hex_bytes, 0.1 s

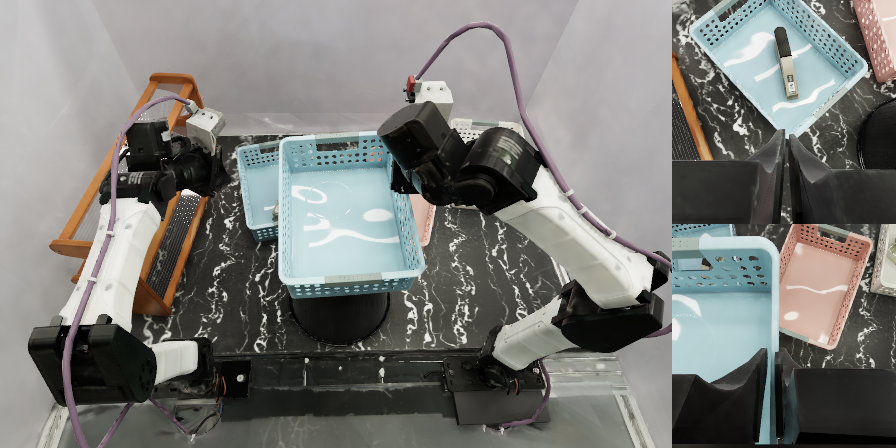R 107 485 449, -10 52 85, 100 7 7, 7. L -231 591 532, 42 51 75, 88 -1 -48, 0. Camera 864, -1 82 57, 100 1 0

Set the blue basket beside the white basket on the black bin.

7C280881E800800800FFF800800800800800800FFF
